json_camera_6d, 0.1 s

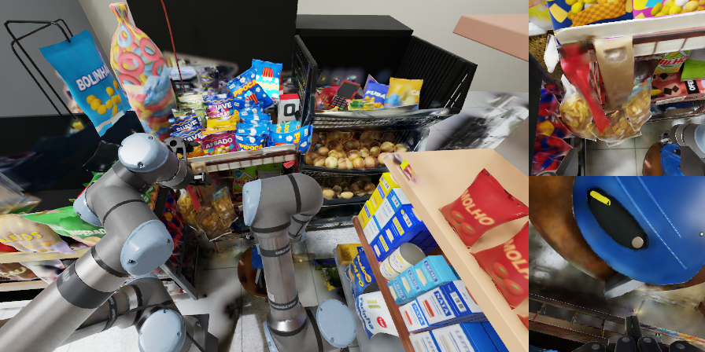R -47 348 1177, -8 55 83, -90 32 -30, 1. L -241 31 694, -3 25 97, 100 -5 4, 88. Camera 1404, -1 -68 -73
{"right": {"position": [-0.047, 0.348, 1.177], "rotation": [0.430, 0.772, -0.468, -0.899, 0.320, -0.298], "gripper": 0.001}, "left": {"position": [-0.241, 0.031, 0.694], "rotation": [-0.054, -0.967, 0.251, 0.998, -0.046, 0.038], "gripper": 0.088}}

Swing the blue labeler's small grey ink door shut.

{"right": {"position": [-0.038, 0.363, 1.186], "rotation": [0.433, 0.770, -0.469, -0.898, 0.322, -0.300], "gripper": 0.000}, "left": {"position": [-0.241, 0.031, 0.694], "rotation": [-0.054, -0.967, 0.251, 0.998, -0.046, 0.038], "gripper": 0.088}}
